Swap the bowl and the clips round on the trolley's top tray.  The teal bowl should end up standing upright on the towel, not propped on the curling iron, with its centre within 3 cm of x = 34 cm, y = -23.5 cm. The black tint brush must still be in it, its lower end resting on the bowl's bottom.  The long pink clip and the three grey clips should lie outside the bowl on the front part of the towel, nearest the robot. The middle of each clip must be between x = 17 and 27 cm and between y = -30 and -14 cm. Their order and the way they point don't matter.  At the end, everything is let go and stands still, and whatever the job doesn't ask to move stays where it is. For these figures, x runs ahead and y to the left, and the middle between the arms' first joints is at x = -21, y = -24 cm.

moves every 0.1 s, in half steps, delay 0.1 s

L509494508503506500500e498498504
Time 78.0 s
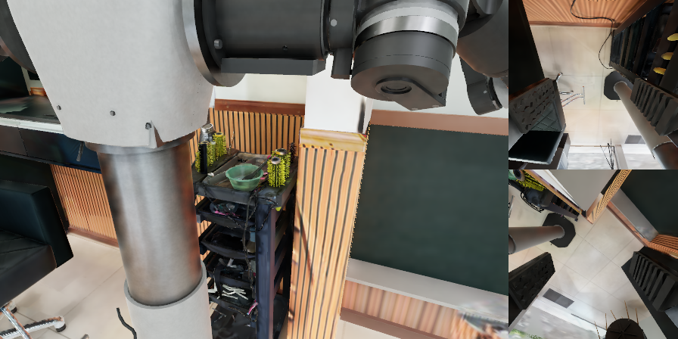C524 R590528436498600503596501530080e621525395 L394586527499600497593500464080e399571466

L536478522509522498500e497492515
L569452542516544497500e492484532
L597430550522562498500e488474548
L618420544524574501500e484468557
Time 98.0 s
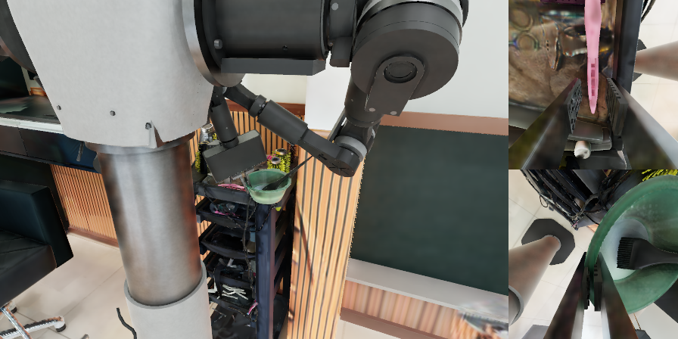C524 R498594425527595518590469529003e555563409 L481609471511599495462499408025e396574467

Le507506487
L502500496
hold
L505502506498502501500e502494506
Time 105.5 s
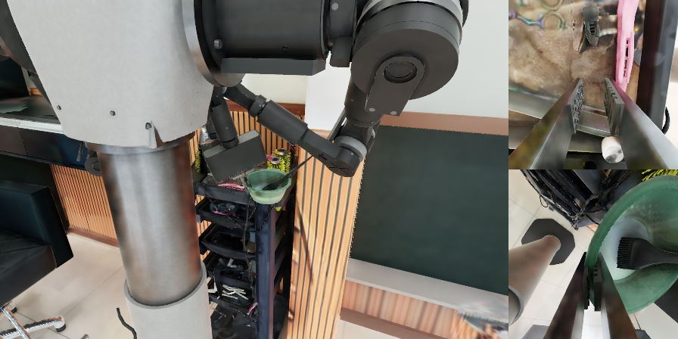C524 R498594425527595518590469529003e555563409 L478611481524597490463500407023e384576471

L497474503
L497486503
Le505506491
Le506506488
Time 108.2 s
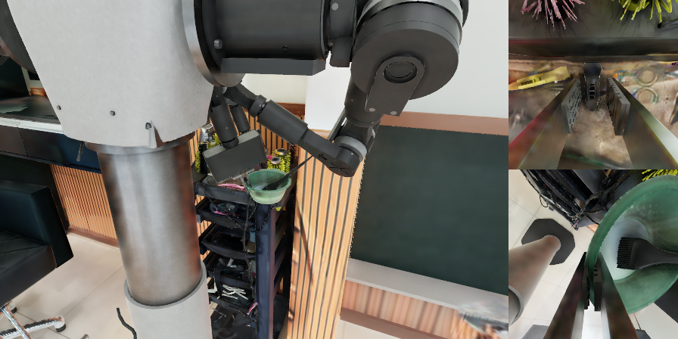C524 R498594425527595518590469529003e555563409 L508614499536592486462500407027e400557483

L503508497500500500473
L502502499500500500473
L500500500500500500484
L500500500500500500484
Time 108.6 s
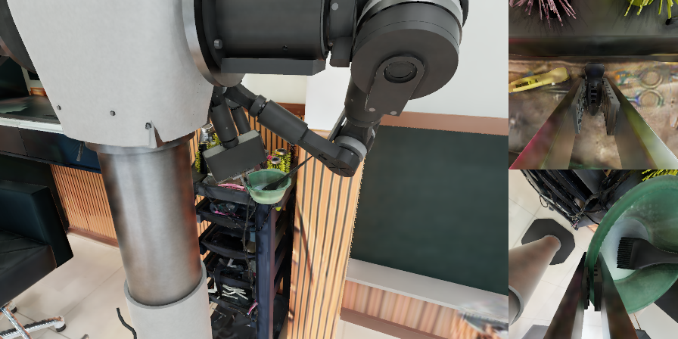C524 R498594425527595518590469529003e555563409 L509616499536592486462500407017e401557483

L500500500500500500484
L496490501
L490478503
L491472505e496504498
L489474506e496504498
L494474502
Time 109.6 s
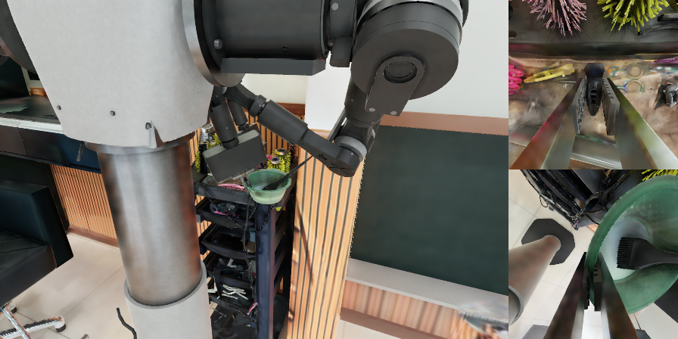C524 R498594425527595518590469529003e555563409 L506608500536592486462500408017e399558484

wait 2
L491502495e489508499
L466506476e462526497
L434514453501498502490e429544495
L409518432e404554490
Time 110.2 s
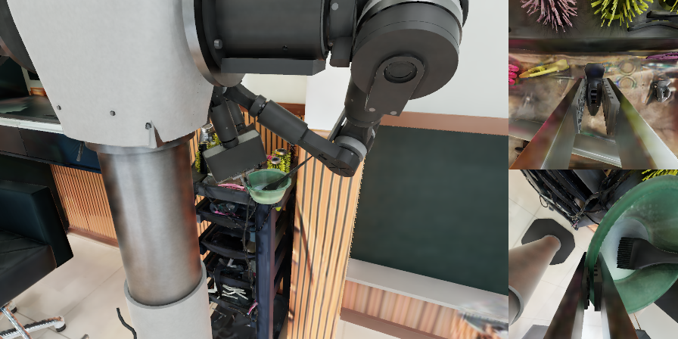C524 R498594425527595518590469529003e555563409 L501608497537592486463501407017e394561484

L401518418e396554486
L408514420497502500490e406544486
L438508445e437528489
L471506477e472512494
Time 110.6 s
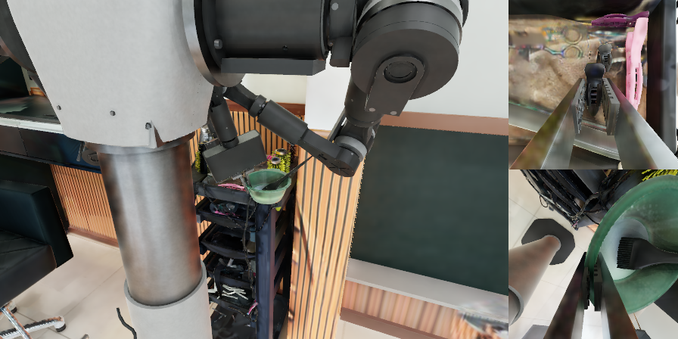C524 R498594425527595518590469529003e555563409 L484610482537592486463500407017e377569481

L492504496
hold
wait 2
L500512500
L499524498500502500490
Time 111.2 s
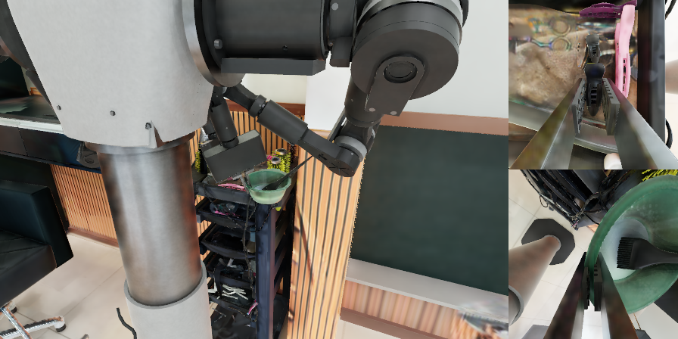C524 R498594425527595518590469529003e555563409 L482611480537592485463500407017e374571480

L499524498e509532457
L499518498e514538447
L505514491
L503508495499500498514
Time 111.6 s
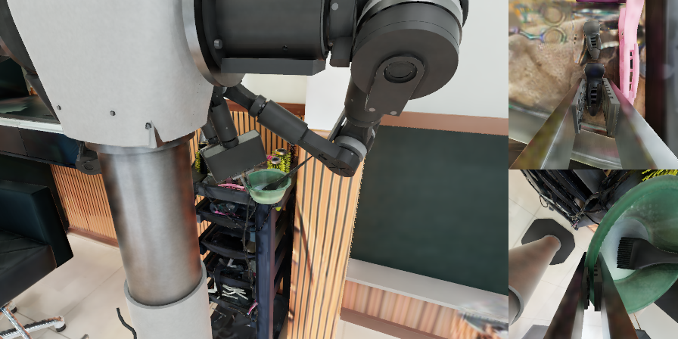C524 R498594425527595518590469529003e555563409 L481615480536592485462500408017e375575475

L500504497500500500507e501506489
hold
hold
hold
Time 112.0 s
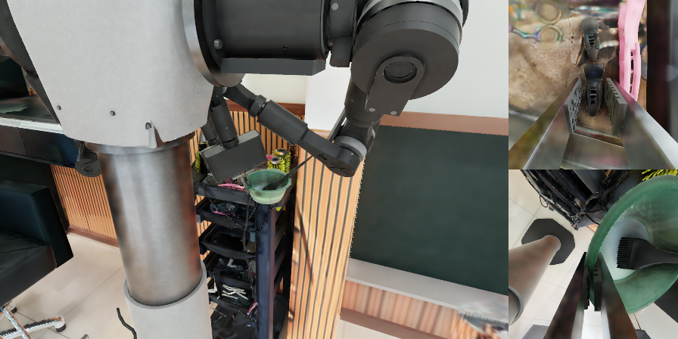C524 R498594425527595518590469529003e555563409 L482616480536592485462500408024e376577473

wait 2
L495488504
L491478505
L491472505e506508488
L494480505e509512480
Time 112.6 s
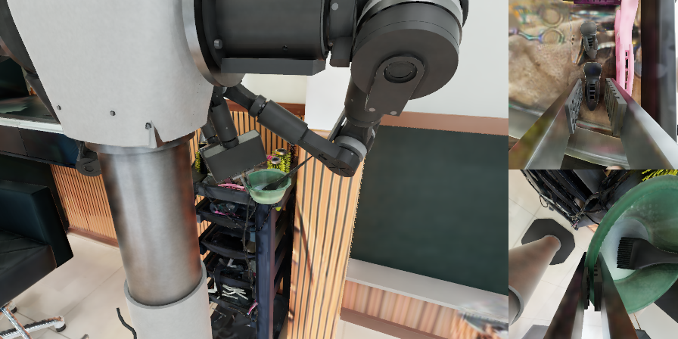C524 R498594425527595518590469529003e555563409 L480613480536592485462500408023e376576473

L502480499499500498506
L502474499499500498506
L501470502
L501470502e517500492
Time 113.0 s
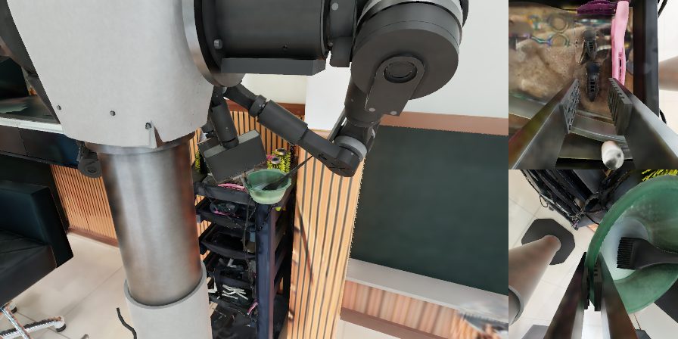C524 R498594425527595518590469529003e555563409 L479609481536592485461500408029e378577471

L500470500e520502489
L505476496
L503488500
L501496502
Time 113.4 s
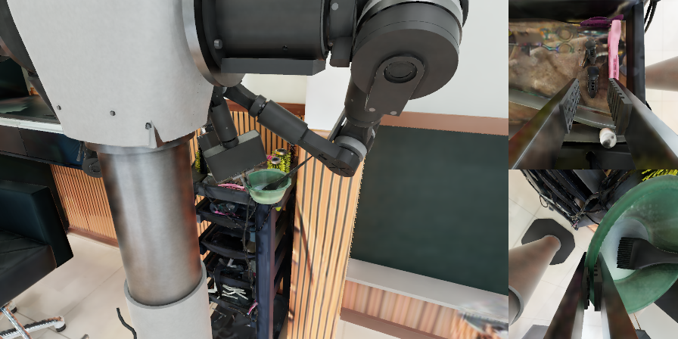C524 R498594425527595518590469529003e555563409 L480604481536592485461500408029e380577471

hold
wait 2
L504502505501502502500e504496505
L511508517504504505500e513486513
L521512532505508506500e524474527
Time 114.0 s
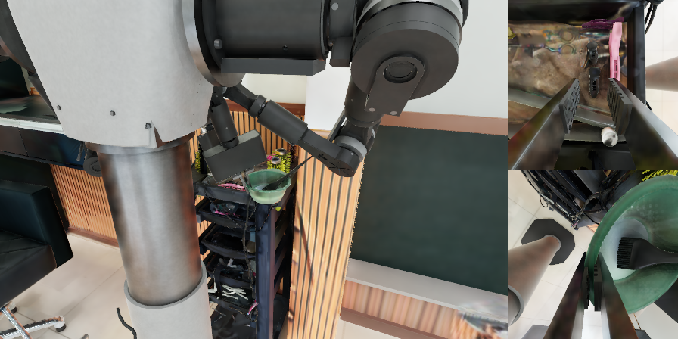C524 R498594425527595518590469529003e555563409 L480603482536592485461500408029e381575472

L529516551506510511500e534460539
L532516569508512514500e544446549
L534512581508514514500e550434552
L530508591508512514500e551424554
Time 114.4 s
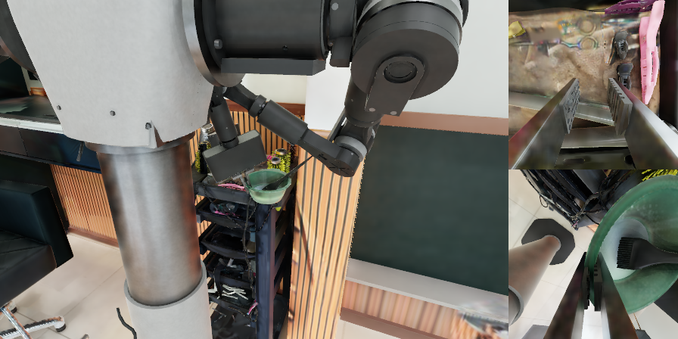C524 R498594425527595518590469529003e555563409 L486607493527595486453501412029e389567480

L525502601510510515500e553416553
L517494604510510515500e554410549
L511486604508508514500e549408542
L505478599507504512500e546412535
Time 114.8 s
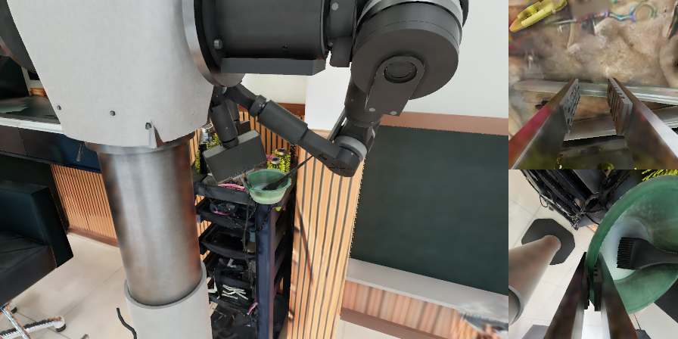C524 R498594425527595518590469529003e555563409 L490609513516598490446500416029e399550490

L497472589509502511500e538420528
L496472575506502508500e530432522
L495478555505500506500e524448514
L498484532e513468507
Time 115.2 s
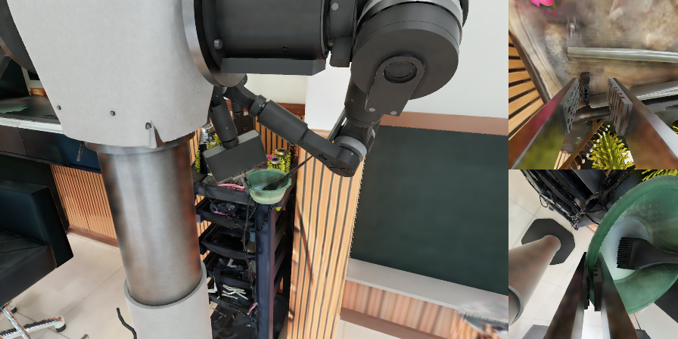C524 R498594425527595518590469529003e555563409 L489605530509599494444500417029e406536495

L500492513e505488503
L500498503
hold
hold
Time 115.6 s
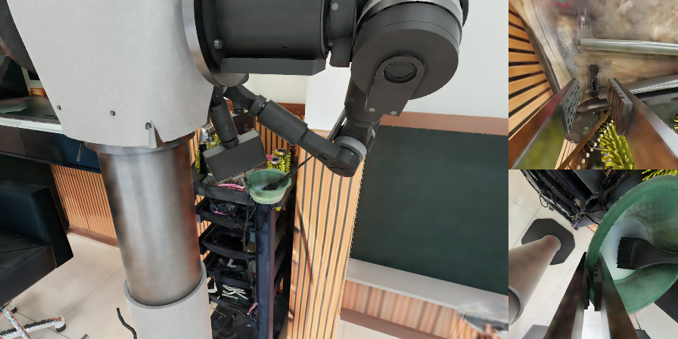C524 R498594425527595518590469529003e555563409 L489603532508600495445500417029e407533496

hold
L500512500
L502524499
L500530497
L502530496
L500530497
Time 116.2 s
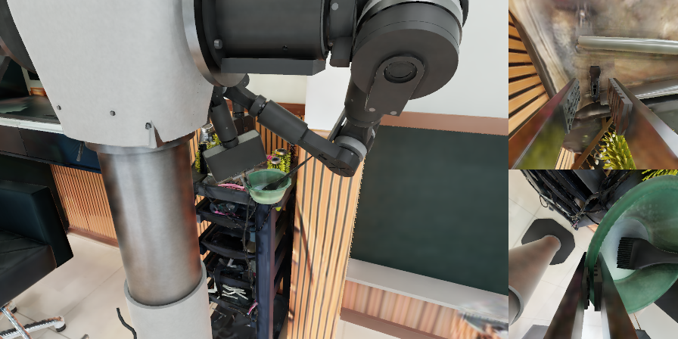C524 R498594425527595518590469529003e555563409 L489607532508600495445501417029e408534495

L500530497
L500530497e510518484
L502530496500498500500e512518483
L504520492
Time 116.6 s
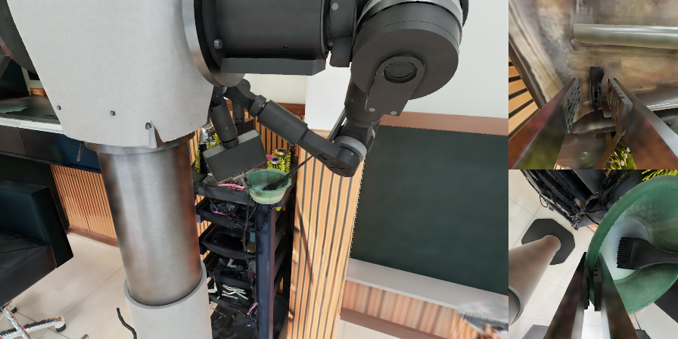C524 R498594425527595518590469529003e555563409 L490613533508600496444501417029e409536493

L500512497
L502512499
L502508499500500500470
L500504500498500501470
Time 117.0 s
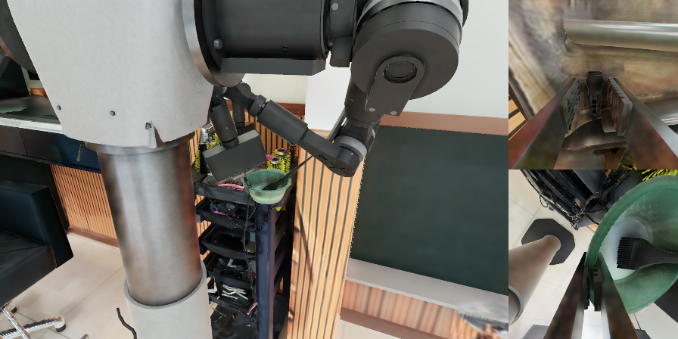C524 R498594425527595518590469529003e555563409 L490616532508600496445501416022e410537491

L500502500500500500486
L502500499500500500486
L500500500500500500486
L502486499
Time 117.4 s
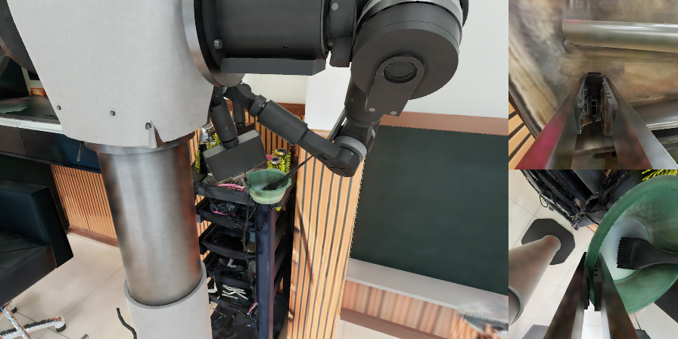C524 R498594425527595518590469529003e555563409 L490617532508600495445500416015e411537491

L500476500
L503472500
L501472502
L503470500
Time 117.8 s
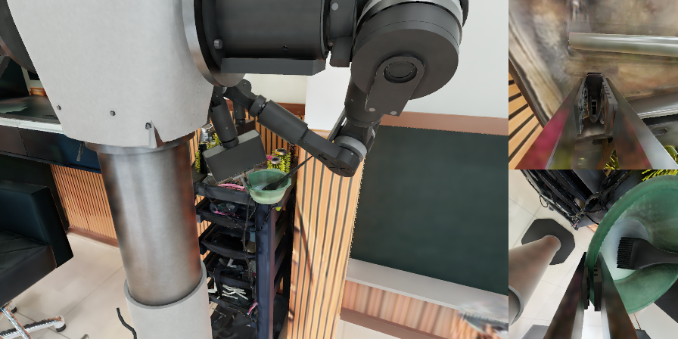C524 R498594425527595518590469529003e555563409 L490612531507600495445500417015e410536492

L501474502
L502476493
L503478485
L505478483
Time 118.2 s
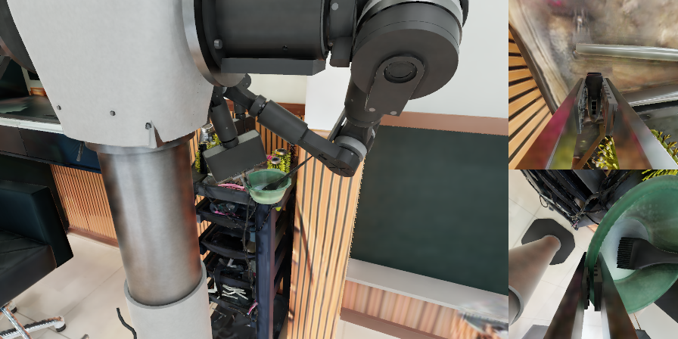C524 R498594425527595518590469529003e555563409 L491607530508600495445500416015e409535493

L503478485
L503478485
L503482485
L502490490
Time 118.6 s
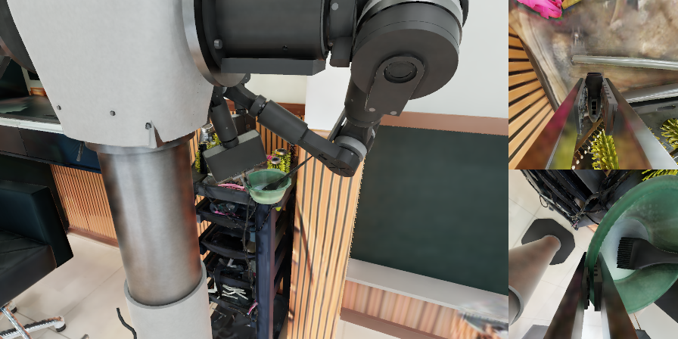C524 R498594425527595518590469529003e555563409 L492602527508600495445500416015e409536493

hold
hold
hold
L502504490e500506497
L510514461501494502490e501520489
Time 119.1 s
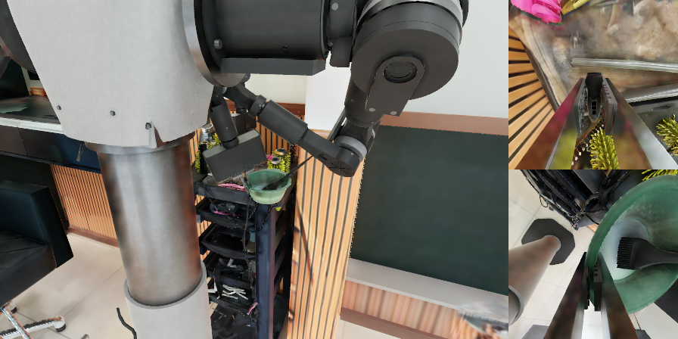C524 R498594425527595518590469529003e555563409 L492601526508600495445500416015e408537493

L517524425503488503490e499538480
L519532393501488502490e499552470
L520532368500488500490e497560464
L517530358499486498490e499560460
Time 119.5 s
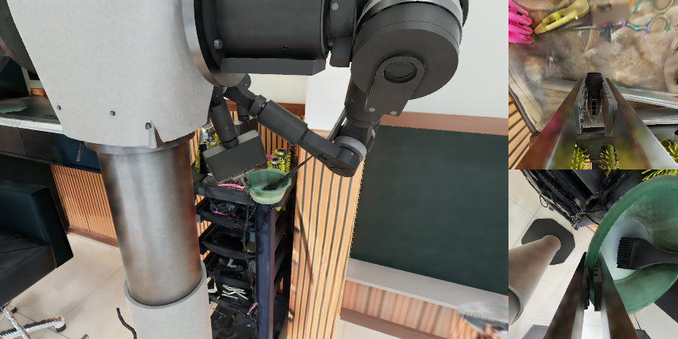C524 R498594425527595518590469529003e555563409 L495606509507600498454501411015e408544489

L513524366499488498490e499554460
L509516387496490498490e499542467
L505508427496496498490e498526478
L502504470e498512491
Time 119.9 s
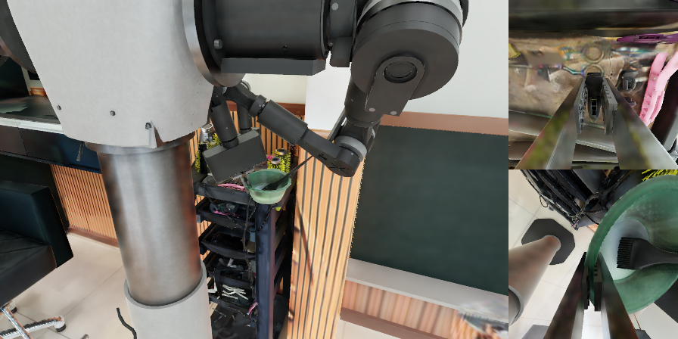C524 R498594425527595518590469529003e555563409 L497610485508600497462500407015e407554482

L499502493
hold
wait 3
L500512500
L501524502502498499490
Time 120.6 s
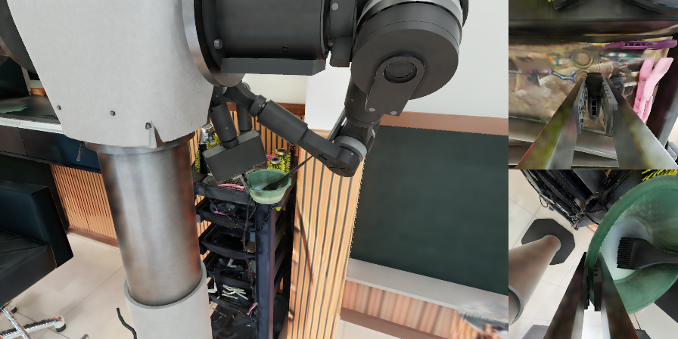C524 R498594425527595518590469529003e555563409 L498610483508600496462500407015e407555481

L500526500e502534465
L497524500e506538457
L501520489
L501514494
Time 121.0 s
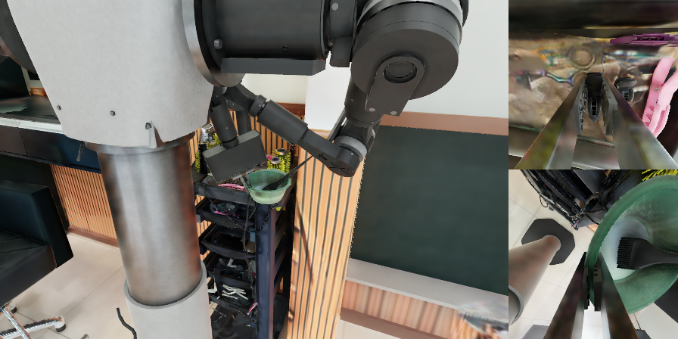C524 R498594425527595518590469529003e555563409 L497615483509600498463501407015e407560476

L500508500500500500514
L500502500500500500507e506510485
Le506508485
L502500496
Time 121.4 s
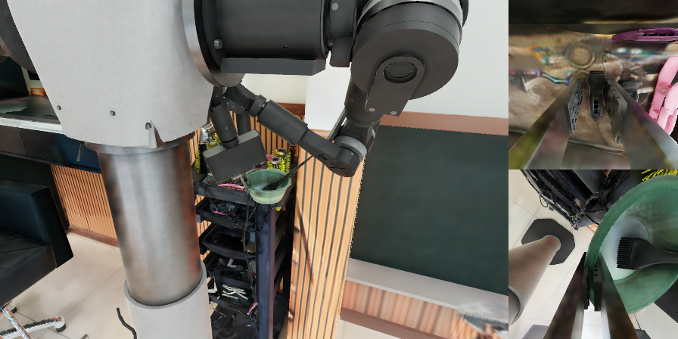C524 R498594425527595518590469529003e555563409 L497616483509600498463501407023e408562474

L500500500
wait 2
L500488500
L498476501
L498472501
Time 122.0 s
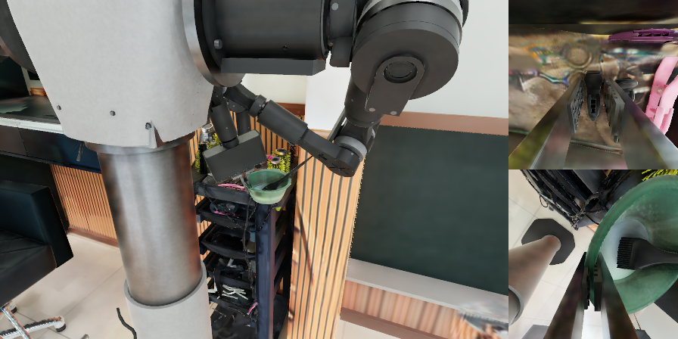C524 R498594425527595518590469529003e555563409 L497615483508600497463500407021e408562473

L501478502e508504488
L501478502500500500510e512504486
L502474496500500500510
L502476499
